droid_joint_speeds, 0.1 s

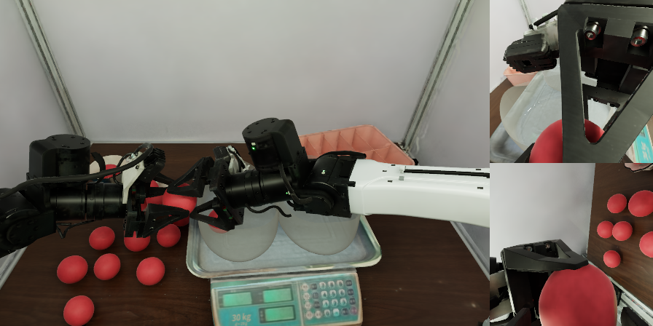R joints 63 103 86 -5 -18 76, 207 111 269, 13 92 -36, 7 -37 -93, 71. L joints -37 59 45 -8 32 20, 216 125 262, 31 -90 -31, -95 -28 -13, 57. Camera -162 14 657, 77 -1 -64, -1 -100 0

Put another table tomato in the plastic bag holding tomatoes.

[0.00, 0.01, 0.06, -0.07, 0.01, -0.02, 0.31, 0.00, 0.00, 0.00, -0.01, 0.01, 0.00, 0.42]
